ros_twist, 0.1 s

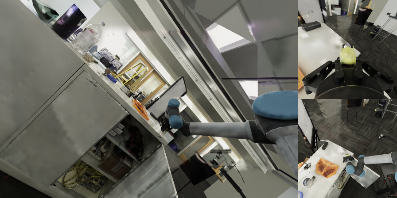R 674 -386 77, -6 -77 -63, -98 -7 17, 41. Camera 421 432 184, 59 -81 -5, -53 -43 73

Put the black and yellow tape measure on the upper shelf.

twist: {linear: {x: -0.151, y: 0.465, z: 0.018}, angular: {x: -0.65, y: 0.46, z: 0.49}}
gripper: {position: 0.002}
